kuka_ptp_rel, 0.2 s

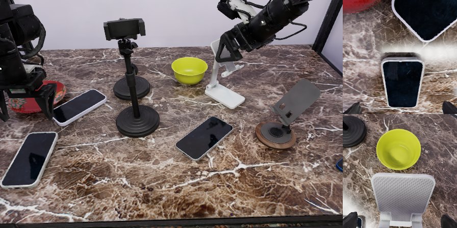R joints 35 104 80 -28 -6 -8, 405 -133 150, 47 42 -78, 65 -76 -1, 95. L joints -11 94 66 -69 1 -12, 247 347 88, -13 0 -99, 1 -100 0, 95. Camera -157 32 435, 75 -1 -66, -2 -100 -1

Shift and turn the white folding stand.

R: PTP_REL {A1 0.18, A2 2.07, A3 0.54, A4 1.62, A5 0.19, A6 0.12}
